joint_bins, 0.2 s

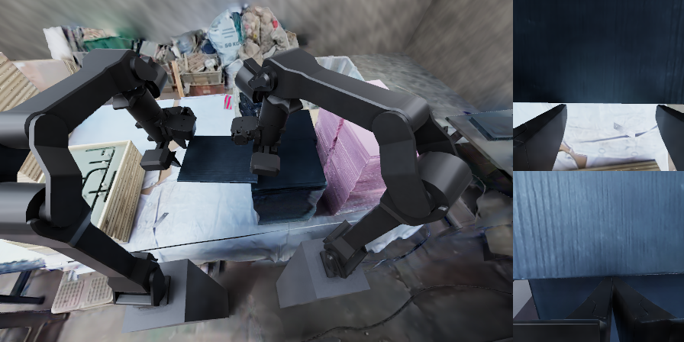R joints 30 89 82 -75 -4 -47, 252 -72 362, 8 14 -99, 97 -23 5, 0. L joints -10 96 88 -80 10 91, 300 147 356, 1 -17 -98, -98 19 -5, 59. Camera -80 -8 766, 58 -9 -81, -14 -99 0

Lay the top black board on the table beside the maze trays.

133 130 130 129 129 136 0 134 130 130 126 129 139 178
